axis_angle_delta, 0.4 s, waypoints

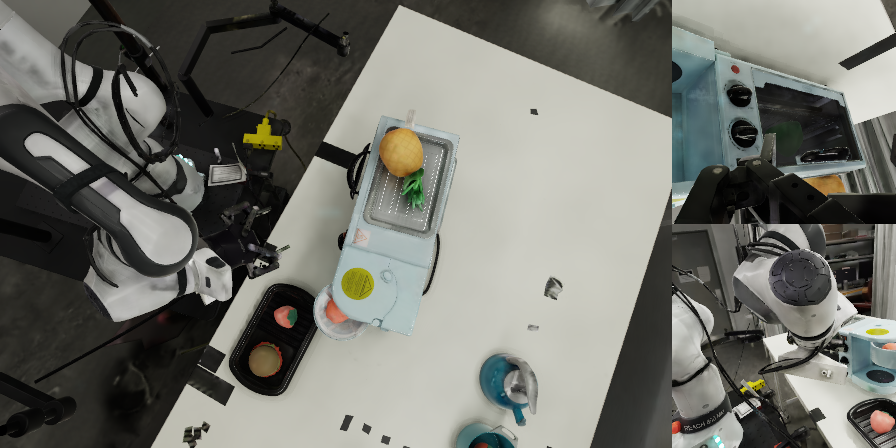R 332 -55 199, 49 62 -61, -67 72 19, 83. Camera 497 -180 947, -7 22 -97, 96 29 0

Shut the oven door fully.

position: 0.1 -0.1 -0.2; rotation: 0.30 0.86 0.41 0.2; gripper: 8.4
